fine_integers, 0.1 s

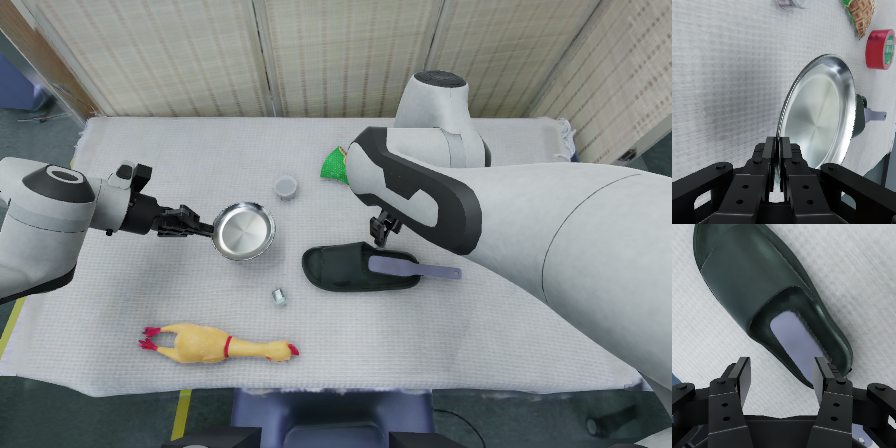R 472 -116 163, -28 8 -96, 71 -65 -26, 44. L 477 263 132, 5 -75 -66, 6 -66 75, 4. Camera 194 -10 832, 40 0 -92, 3 -100 1
47156,-11641,16267,-26748,-12066,3404,4397,47683,26323,13190,22961,928,227,394

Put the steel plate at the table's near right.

48751,-10372,16221,-25909,-9209,2733,3881,48402,22768,14138,22970,1011,418,47
